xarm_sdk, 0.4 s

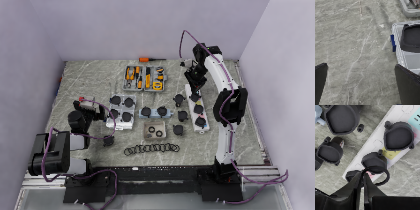R 392 -207 145, 5 25 -97, 57 -80 -17, 4. L 344 301 89, 97 -14 -18, -16 -98 -8, 88. Camera -185 -1 953, 52 -2 -85, -2 -100 1
right.set_servo_cartesian([392.3, -206.9, 145.2, -169.8, -10.5, 33.8])
right.set_gripper_position(37)
left.set_servo_cartesian([343.7, 300.8, 89.3, -157.5, -78.7, -31.3])
left.set_gripper_position(850)

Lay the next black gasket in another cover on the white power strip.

right.set_servo_cartesian([416.3, -215.3, 123.9, -167.9, -8.9, 22.9])
right.set_gripper_position(0)
left.set_servo_cartesian([343.7, 300.8, 89.3, -157.2, -78.8, -31.5])
